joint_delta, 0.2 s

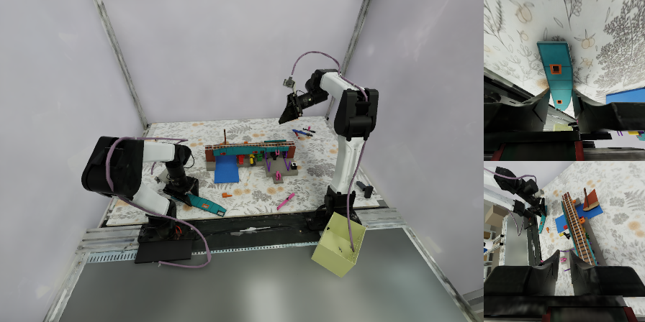R joints 0 110 106 -81 -65 -56, 350 -154 244, 3 91 -40, 87 -22 -44, 20. L joints -14 71 31 -50 0 -78, 140 235 17, 0 0 -100, 90 -44 0, 49. Camera -381 67 707, 73 -6 -69, -8 -100 0

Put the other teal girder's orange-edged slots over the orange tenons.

R528488509561501581501 L502514593419502507457
